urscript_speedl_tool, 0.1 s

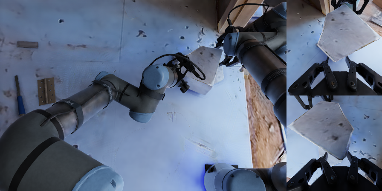R 310 884 437, -51 85 -11, -21 0 98, 70. L 145 876 338, 39 86 32, 63 0 -77, 60. Camera 973, -1 96 29, 100 1 0

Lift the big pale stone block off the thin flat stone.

speedl(in_tool([0.016, 0.000, -0.015, 0.00, 0.00, 0.00]), a=5) # right
rq_move(52) # right
speedl(in_tool([0.009, -0.003, -0.019, 0.00, 0.00, 0.00]), a=5) # left
rq_move(80) # left
